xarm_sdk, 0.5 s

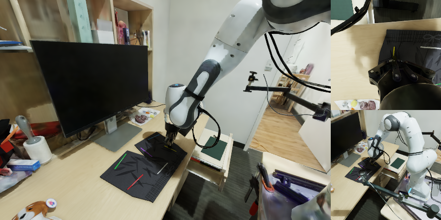R 549 -95 24, 0 0 -100, -5 100 0, 1. Camera 277 390 526, 49 -75 -45, -82 -57 6
arm.set_servo_cartesian([549.4, -94.9, 24.3, 179.9, 0.2, -177.0])
arm.set_gripper_position(7)

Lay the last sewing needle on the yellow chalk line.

arm.set_servo_cartesian([544.7, -94.0, 26.5, 179.9, -0.2, -177.2])
arm.set_gripper_position(2)
